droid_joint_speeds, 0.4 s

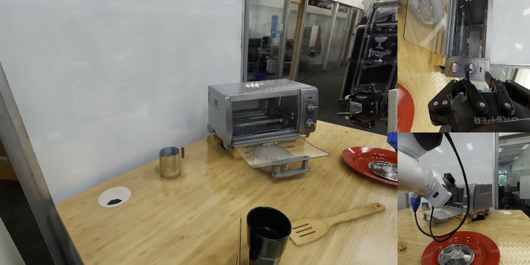R joints 13 6 -48 -145 138 126 -65, 541 -258 208, 97 -4 -26, 26 -3 97, 41. Camera 315 553 434, 70 -58 -41, -65 -76 -2

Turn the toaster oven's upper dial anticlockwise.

[0.00, 0.12, 0.02, 0.02, 0.21, -0.10, -0.01, 0.53]
